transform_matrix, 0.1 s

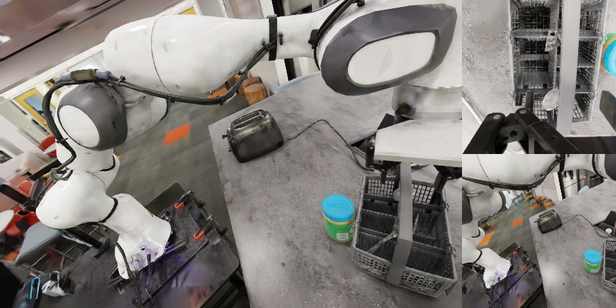R 522 -559 230, -1 2 -100, -34 94 2, 72. Camera 202 -622 597, 30 77 -57, 74 -56 -38
matrix: -0.939 -0.343 -0.013 0.522 -0.343 0.939 0.016 -0.559 0.007 0.019 -1.000 0.230; gripper: 0.072

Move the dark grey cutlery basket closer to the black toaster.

matrix: -0.939 -0.343 -0.001 0.522 -0.343 0.939 0.004 -0.557 -0.001 0.004 -1.000 0.210; gripper: 0.032
